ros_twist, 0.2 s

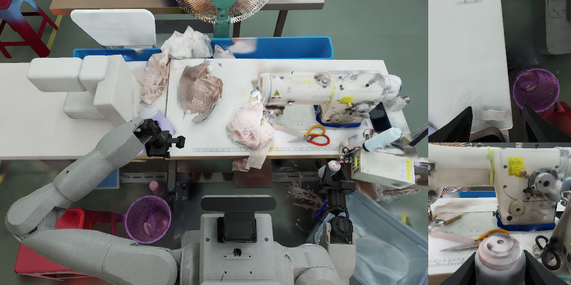R 335 -376 115, 99 -10 2, -10 -100 1, 42. L 444 252 18, -2 -24 -97, -100 10 0, 48. Camera 24 49 1002, 42 1 -91, 0 -100 -1

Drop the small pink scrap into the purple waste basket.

right_twist: {linear: {x: 0.000, y: 0.000, z: 0.000}, angular: {x: 0.00, y: 0.00, z: 0.00}}
right_gripper: {position: 0.027}
left_twist: {linear: {x: 0.010, y: 0.000, z: -0.020}, angular: {x: 0.00, y: 0.00, z: 0.00}}
left_gripper: {position: 0.049}
